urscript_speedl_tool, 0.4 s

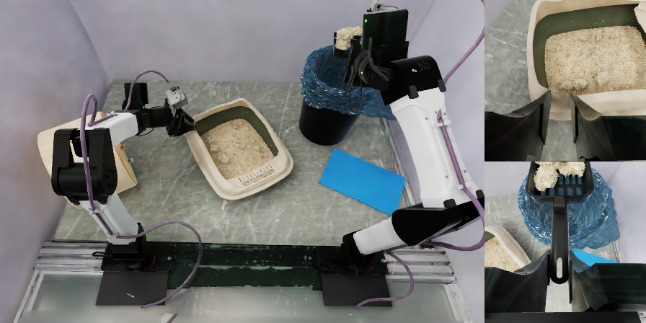R 285 464 556, 18 49 85, 98 -3 -19, 22. L -153 714 601, 85 35 39, 39 6 -92, 26. Camera 848, 1 84 54, 100 -2 0

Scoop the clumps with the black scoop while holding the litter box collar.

speedl(in_tool([0.072, 0.086, 0.018, -0.24, 0.01, -0.64]), a=5) # right
rq_move(255) # right
speedl(in_tool([0.000, 0.000, 0.000, 0.00, 0.00, 0.00]), a=5) # left
rq_move(177) # left
